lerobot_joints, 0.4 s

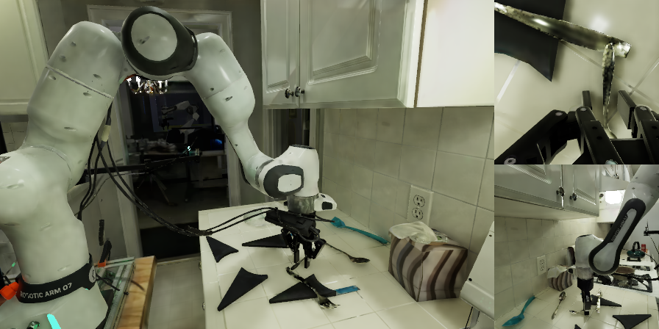R joints 4 31 3 -120 -5 152 -22, 575 64 12, 0 0 -100, -54 84 0, 32. Camera 282 -526 462, 22 95 -23, 97 -24 -4
{"j1.pos": 3.5, "j2.pos": 30.6, "j3.pos": 2.5, "j4.pos": -120.1, "j5.pos": -4.6, "j6.pos": 151.6, "j7.pos": -21.6, "grip.pos": 36}

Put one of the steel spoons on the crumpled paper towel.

{"j1.pos": 3.8, "j2.pos": 29.9, "j3.pos": 2.5, "j4.pos": -121.0, "j5.pos": -4.5, "j6.pos": 151.8, "j7.pos": -21.1, "grip.pos": 0}
